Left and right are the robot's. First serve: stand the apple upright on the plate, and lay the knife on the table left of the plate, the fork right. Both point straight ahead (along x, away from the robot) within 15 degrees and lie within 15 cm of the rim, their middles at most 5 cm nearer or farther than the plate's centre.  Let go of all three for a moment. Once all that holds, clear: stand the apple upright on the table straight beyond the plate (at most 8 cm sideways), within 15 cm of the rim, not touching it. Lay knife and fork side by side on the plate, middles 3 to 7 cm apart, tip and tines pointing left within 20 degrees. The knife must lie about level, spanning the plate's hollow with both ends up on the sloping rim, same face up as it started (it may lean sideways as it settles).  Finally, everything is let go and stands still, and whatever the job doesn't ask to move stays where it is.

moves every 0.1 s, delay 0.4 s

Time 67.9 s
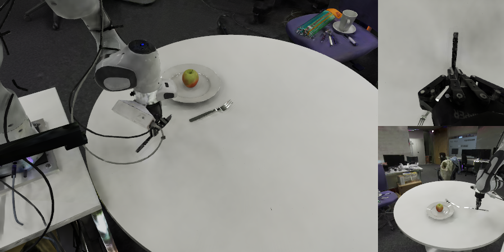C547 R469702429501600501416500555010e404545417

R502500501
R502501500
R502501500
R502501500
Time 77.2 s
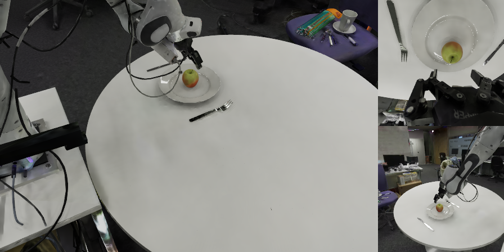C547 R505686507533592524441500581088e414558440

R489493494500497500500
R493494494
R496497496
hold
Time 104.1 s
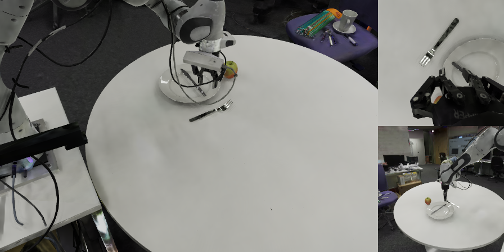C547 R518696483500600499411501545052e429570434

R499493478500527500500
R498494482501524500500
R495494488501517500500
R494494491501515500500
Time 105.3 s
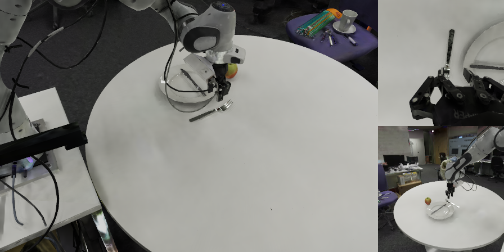C547 R524696469500600499448501585055e429569432

R492494499501505500500
R492494499501505500500
R492494499500504500500
R494495499
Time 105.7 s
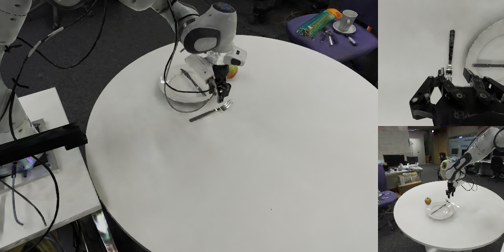C547 R525696468500600499451501587055e429569432

R496497499
hold
hold
R501502500
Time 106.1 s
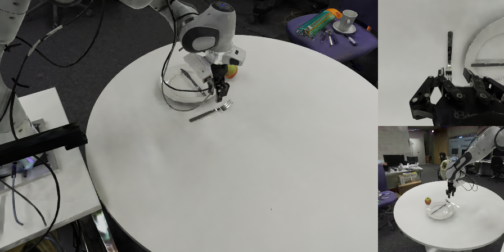C547 R523694467500600500455500589055e428568432

R502502500
R502502501
R502502501
R502502501
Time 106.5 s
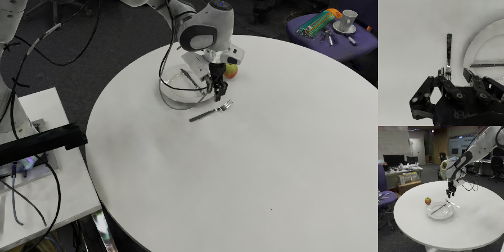C547 R522694467500600500455500590055e427567433

R502502501
R502502501
R502502501
R501514500501499500491
R501526498501499500491
R500539497501499500483
R499548496501498500490
R499541496501498500492
R500533497
R502525498
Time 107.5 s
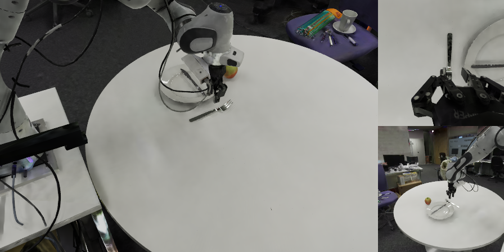C547 R522698467500600500455501590044e428569433

R503514500
R504507500
R505502501501498501492
R505500501501498501492
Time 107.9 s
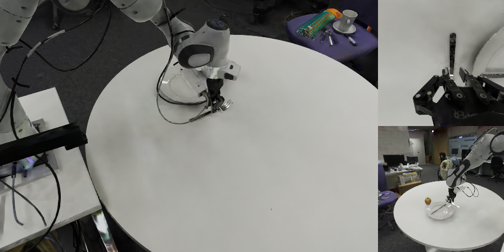C547 R521709466500600499455501590036e431574434

R505500501501498501490
R503502500
R501502500501499501495
R499502501
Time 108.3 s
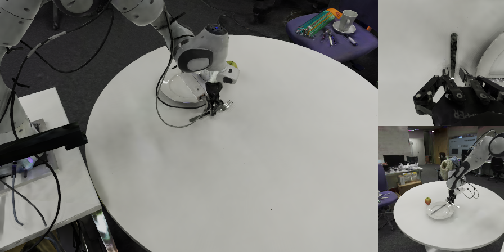C547 R521712466501600499455501589031e432576435

R498501502500500502476
R498500502500500501478
R498500502500500501480
R498500500500500501488
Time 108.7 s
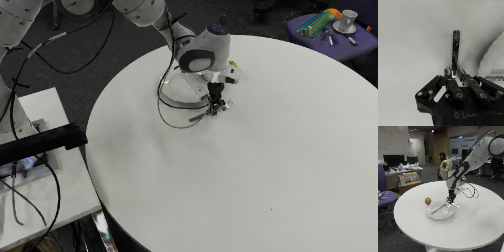C547 R523712465501600500454501589022e433576435

R498500500500500501488
R499500499500500501488
hold
hold
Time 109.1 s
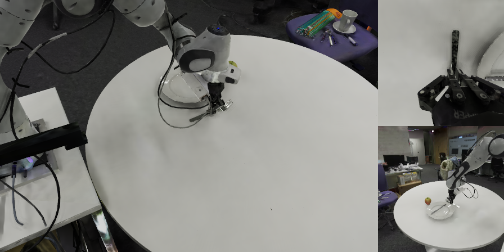C547 R522712466501600500454500589012e433576435

hold
hold
R500492500
R500484500
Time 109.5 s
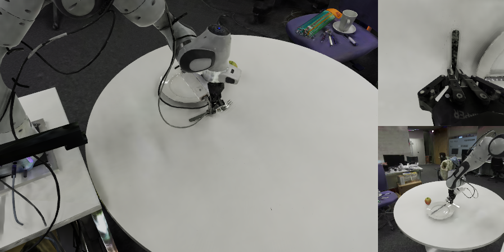C547 R522712466500600500454500589012e433576434

R500469500
R499455500
R498459499
R496469498
R494482497
R492492496
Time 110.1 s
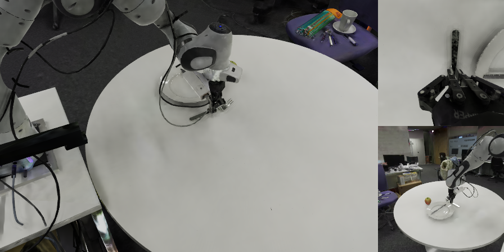C547 R523708467500600500454500589012e432575434

R492496496
R492496496
R494495497
R496494498
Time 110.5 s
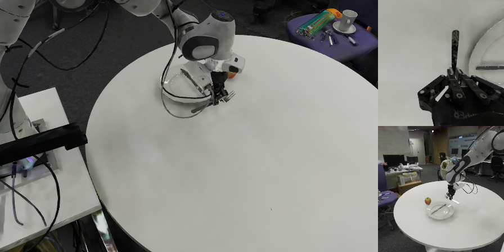C547 R524701467500600500454500589012e430572433

R498495498
R499497499
hold
R502501500
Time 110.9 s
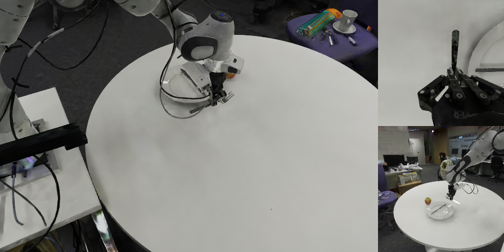C547 R522701466499600500454499589012e430571433

R503502500
R503502500
R503502500
R502502500
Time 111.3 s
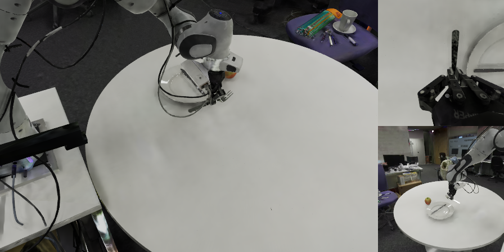C547 R521700466499600500454499589011e429569433

R502502500
R502502500
R502502500
R497501506500492500490
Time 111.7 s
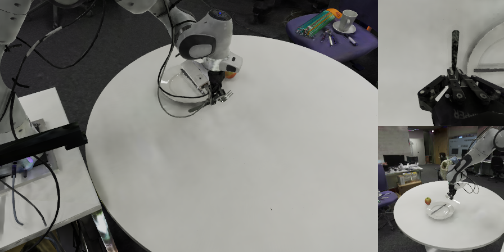C547 R522700466500600500454499589011e429569433

R492500511499485500490
R488500517499479500490
R484499522500476500490
R482498523500474500490
R481497522500474500490
R480495520500473499490
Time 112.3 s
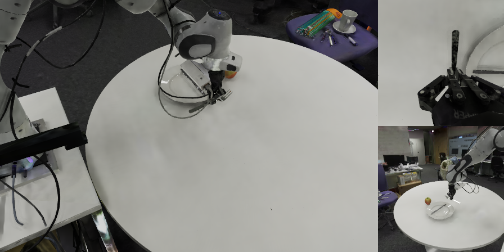C547 R521700467500600500447500585011e429569433

R480494520500473499490
R480493519500473500490
R480493519500474500490
R480493519500474500490
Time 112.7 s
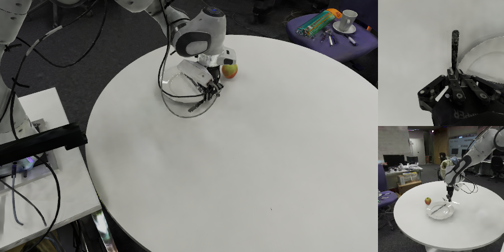C547 R516702475499600500425499566011e428569434

R480493519500474499490
R481493518500473499490
R481493518500473499490
R481493518500474500490
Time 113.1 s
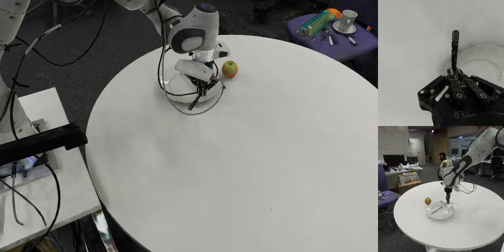C547 R511702481499600500410499544011e427568435

R481493518500474500490
R482493518500474500490
R482493518500474500490
R482493518500474499490
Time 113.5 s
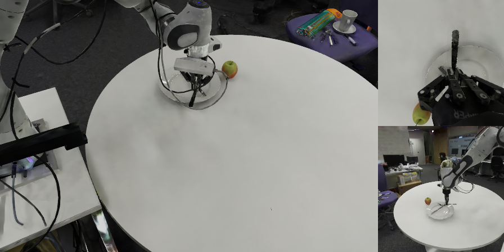C547 R505702487500600500402500518011e426567436

R482493517500473499490
R483495517500473499490
R483496517500474500490
R486502514500476500490
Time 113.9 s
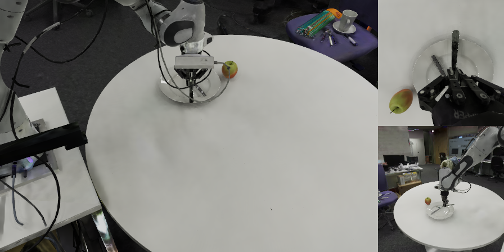C547 R500702494499600500400499492011e425567436

R489509512500477500490
R494514507501484500490
R498518504501491500490
R501515502501496500490
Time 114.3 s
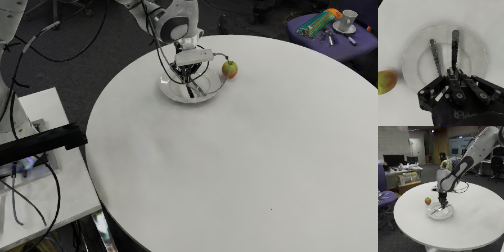C547 R495702499500600500406499465011e425567437

R503509502
R505504502
R505501502
R505501502
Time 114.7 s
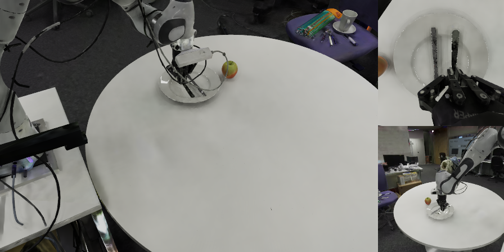C547 R492705500499600499411499454011e425568438

R505501502
R505501502501500499517
R505501502501500499517
R504501502501500500517
R502501502501501500508
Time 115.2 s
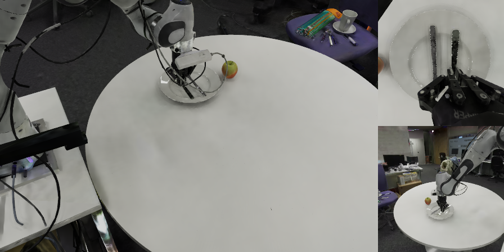C547 R492707500499600499412499453011e426569438

R502500502
R501500502
hold
hold
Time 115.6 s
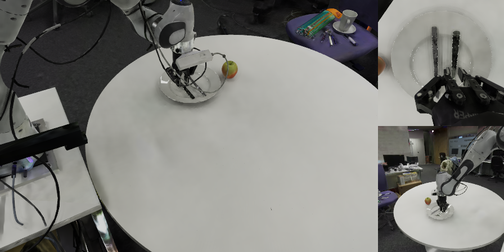C547 R493707500500600500412500453028e426569438

hold
hold
hold
R499487500
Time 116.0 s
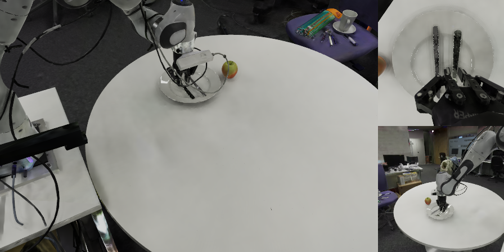C547 R493707501500600501412500453028e427569437

R499475500
R499453499499500500540
R497434496499500501540
R495425494498500501540
R492423493498501502540
R489445493499500503539
R487468493499500503529
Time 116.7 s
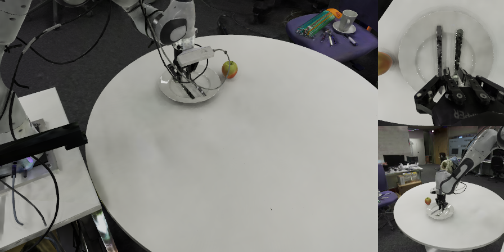C547 R495702503501600501412502453035e425567436

R486487493500499504519
R486498493500499504510
R486500493500499504500
R487499494500499504500
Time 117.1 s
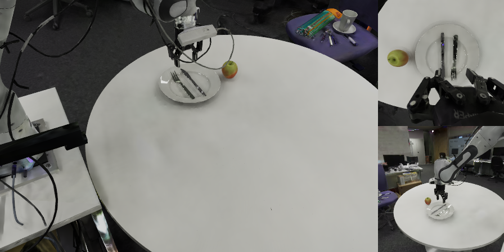C547 R497681503504600500411503454078e419559433

R489497495500499503500
R493495496
R496495497
R498496498
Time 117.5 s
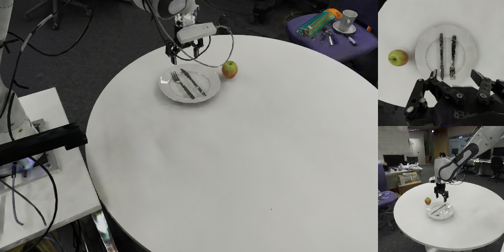C547 R495682502501600500411501454088e418558433

R499498499
hold
hold
R501502500
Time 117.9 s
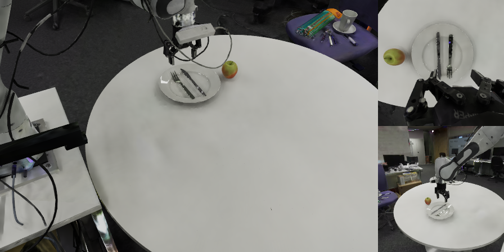C547 R493681501500600500412500453088e417557432

R502501500
R502501501
R502501501
R502501501
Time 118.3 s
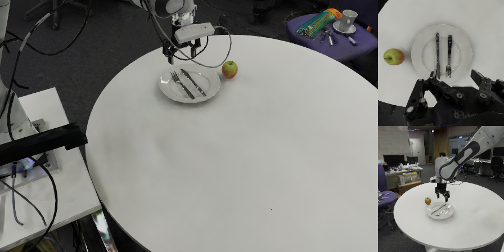C547 R493681501500600500412500453088e416556432

R502501501
R502501501
R502501501
R502501501
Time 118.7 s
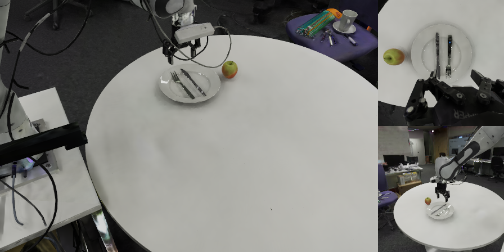C547 R493681501500600500412500453088e416556432

R502501501
R502501501
R501501501
R501501502
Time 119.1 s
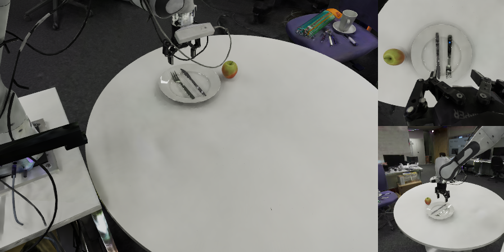C547 R493681501500600500412500453088e416556432

R501501502
R501501502
R501501502
R501501502
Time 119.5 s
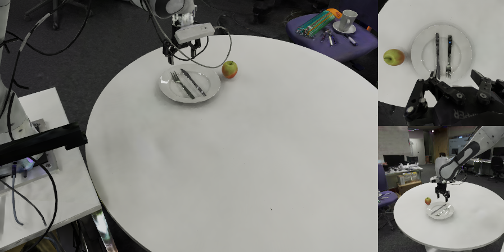C547 R493681500500600500412500453088e416556432

done
